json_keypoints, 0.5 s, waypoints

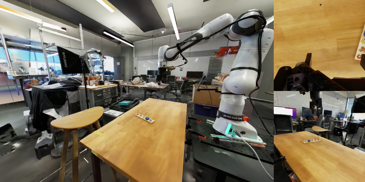R 498 -72 329, 2 -11 -99, 17 98 -10, 83. Camera 253 811 442, 50 -84 -20, -86 -52 1
{"arm": {"points": [495.1, -58.6, 448.6, 489.1, -122.5, 334.7, 506.8, -21.2, 323.9]}}

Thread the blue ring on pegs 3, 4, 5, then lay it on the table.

{"arm": {"points": [553.1, 73.8, 296.8, 543.4, 18.0, 178.8, 567.3, 119.2, 174.9]}}
